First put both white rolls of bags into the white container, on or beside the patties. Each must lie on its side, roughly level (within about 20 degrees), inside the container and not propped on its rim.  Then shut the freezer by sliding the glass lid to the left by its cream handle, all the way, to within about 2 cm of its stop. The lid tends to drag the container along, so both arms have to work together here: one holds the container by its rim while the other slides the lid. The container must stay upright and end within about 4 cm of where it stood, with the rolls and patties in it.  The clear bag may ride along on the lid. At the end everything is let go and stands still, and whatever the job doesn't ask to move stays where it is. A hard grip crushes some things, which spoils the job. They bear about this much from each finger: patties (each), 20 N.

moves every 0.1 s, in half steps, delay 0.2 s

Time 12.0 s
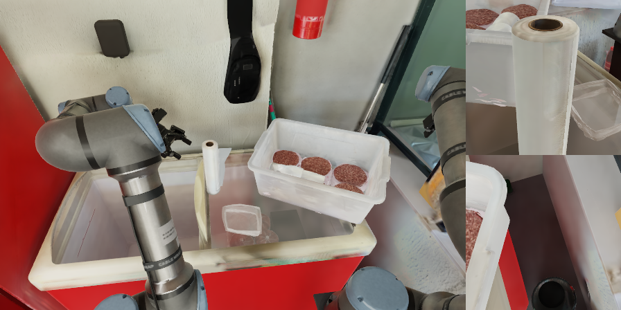C541 R657623407506595530598500482088 L458666441585544471468500405088

L498502504
hold
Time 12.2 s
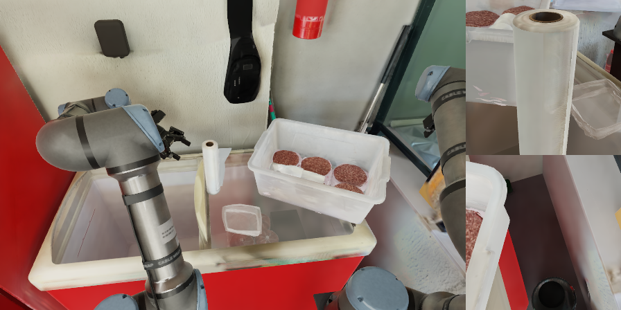C541 R657623407506595530598500482088 L457667442586543471468500405088

hold
hold
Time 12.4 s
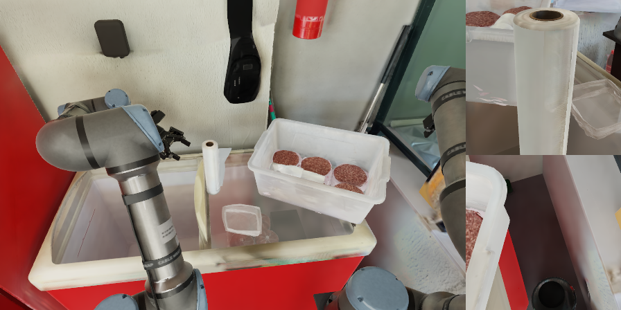C541 R657623407506595530598500482088 L457668442586542471468500405088

hold
hold
